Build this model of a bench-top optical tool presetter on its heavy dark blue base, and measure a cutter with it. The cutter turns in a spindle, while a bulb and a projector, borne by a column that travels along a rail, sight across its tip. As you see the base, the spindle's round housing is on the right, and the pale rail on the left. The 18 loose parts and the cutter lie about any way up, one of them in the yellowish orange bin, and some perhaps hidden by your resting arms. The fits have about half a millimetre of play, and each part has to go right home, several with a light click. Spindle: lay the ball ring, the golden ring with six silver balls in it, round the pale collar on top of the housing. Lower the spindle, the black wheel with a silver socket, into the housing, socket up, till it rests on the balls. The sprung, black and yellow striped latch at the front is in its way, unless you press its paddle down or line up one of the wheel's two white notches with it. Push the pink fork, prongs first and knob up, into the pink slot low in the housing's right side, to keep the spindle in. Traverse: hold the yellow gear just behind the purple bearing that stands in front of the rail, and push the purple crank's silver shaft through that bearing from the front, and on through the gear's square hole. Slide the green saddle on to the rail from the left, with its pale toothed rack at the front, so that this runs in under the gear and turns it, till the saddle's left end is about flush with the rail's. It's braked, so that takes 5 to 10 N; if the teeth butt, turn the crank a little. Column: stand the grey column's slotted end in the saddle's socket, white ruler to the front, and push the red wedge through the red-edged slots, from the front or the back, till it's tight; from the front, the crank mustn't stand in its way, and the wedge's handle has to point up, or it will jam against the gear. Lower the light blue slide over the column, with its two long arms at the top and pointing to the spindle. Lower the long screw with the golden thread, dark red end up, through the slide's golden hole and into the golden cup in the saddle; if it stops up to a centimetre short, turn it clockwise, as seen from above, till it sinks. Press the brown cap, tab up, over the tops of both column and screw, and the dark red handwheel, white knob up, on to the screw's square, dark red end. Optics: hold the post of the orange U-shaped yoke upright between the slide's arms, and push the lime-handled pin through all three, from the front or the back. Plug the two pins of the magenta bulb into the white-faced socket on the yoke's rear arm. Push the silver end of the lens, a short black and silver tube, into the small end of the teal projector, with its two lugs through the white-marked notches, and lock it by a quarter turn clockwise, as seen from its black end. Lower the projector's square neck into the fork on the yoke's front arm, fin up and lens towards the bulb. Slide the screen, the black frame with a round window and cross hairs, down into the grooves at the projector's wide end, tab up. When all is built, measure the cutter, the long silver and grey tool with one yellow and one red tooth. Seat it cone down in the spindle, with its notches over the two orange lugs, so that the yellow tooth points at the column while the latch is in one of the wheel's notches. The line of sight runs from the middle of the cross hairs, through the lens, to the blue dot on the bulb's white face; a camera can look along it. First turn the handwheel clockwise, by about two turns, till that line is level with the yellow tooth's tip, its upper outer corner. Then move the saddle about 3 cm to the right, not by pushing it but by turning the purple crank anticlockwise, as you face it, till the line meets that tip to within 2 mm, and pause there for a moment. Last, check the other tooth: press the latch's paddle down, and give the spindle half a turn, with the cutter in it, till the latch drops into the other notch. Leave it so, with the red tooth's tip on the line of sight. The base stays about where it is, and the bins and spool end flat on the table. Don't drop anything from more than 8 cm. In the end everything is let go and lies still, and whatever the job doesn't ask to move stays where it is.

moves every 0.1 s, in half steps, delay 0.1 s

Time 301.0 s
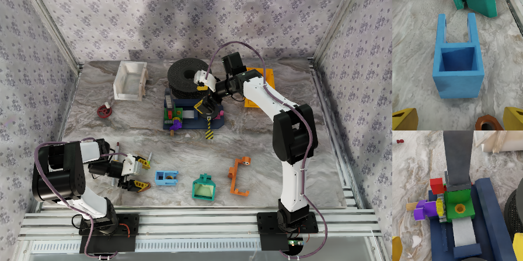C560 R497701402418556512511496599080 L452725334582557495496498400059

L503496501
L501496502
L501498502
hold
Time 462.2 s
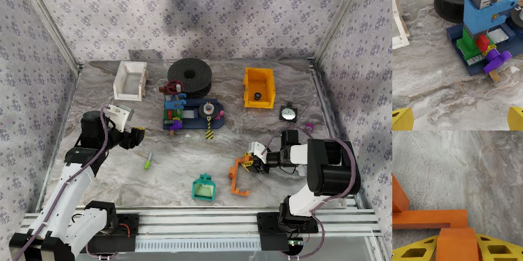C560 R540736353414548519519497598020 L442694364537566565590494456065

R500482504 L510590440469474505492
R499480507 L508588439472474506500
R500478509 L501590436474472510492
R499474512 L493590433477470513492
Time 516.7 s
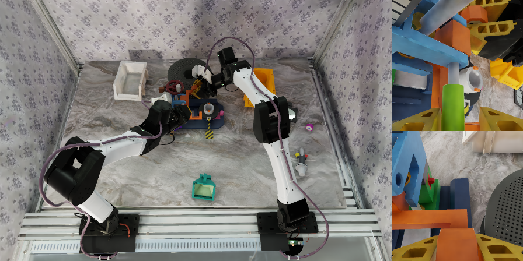C560 R491715420412548499498499600020 L483705387551551569570429501024

R502498504 L493504459501498508500
R502498504 L492506464501500506476
R502498504 L491508471500500504476
R502500504 L496502476501500502487
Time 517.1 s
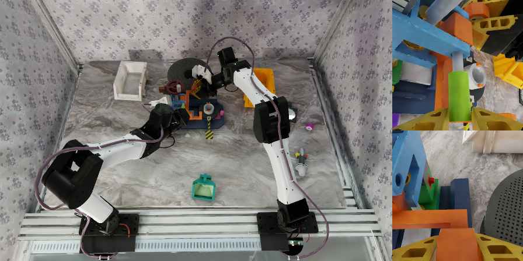C560 R491715420412548499498499600020 L482705385549552570572431501013

R502498504 L497502475500500500488
R502498504 L497502475500502500488
L497502475
L498502481
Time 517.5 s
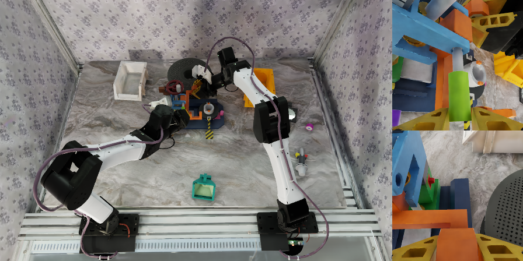C560 R491715420412548499498499600020 L482705383549552570573431500013

L499500492
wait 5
L495500504498500501490
L494500507496502500490
L494500511496504500490
L493498514494506501490
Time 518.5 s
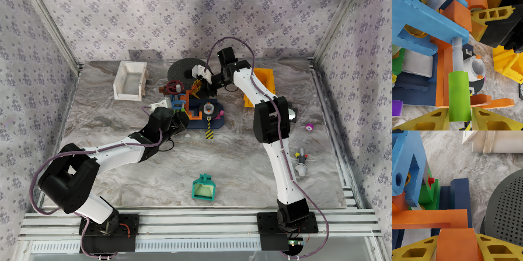C560 R491715420412548499498499600020 L482705382550552569572431500013

L494498516494508501490
L495498518492508501490
L494496520495504502490
L493496523
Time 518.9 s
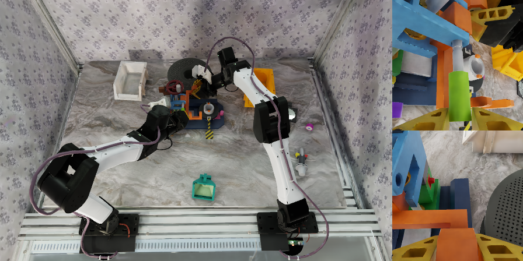C560 R491715420412548499498499600020 L482705383552553567572430499013

L491496524499498503490
L491494528
L490494531
L489492534502494504490
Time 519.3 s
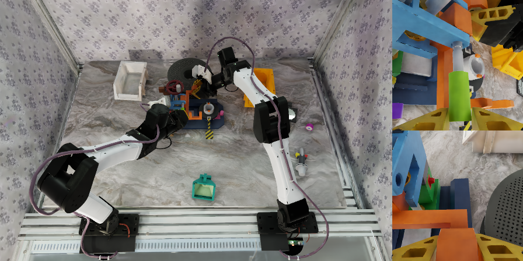C560 R491715420412548499498499600020 L482705383553553566572430499013

L493492532502494504490
L496492530502496504490
L496494530502496504490
L494496531503496503490
